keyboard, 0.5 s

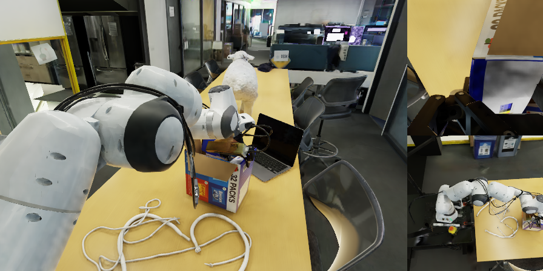R 139 525 804, 26 95 17, -87 15 47, 72. Camera 706, 0 44 90, 100 1 0

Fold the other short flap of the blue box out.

> a1 f1 z17
